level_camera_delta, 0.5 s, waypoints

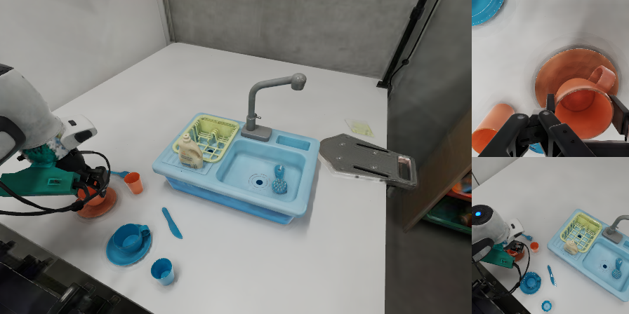R -371 499 376, 0 100 10, -100 0 -2, 58. Camera 545, 0 70 71, 100 0 0

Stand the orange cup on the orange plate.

R501510504501500499523
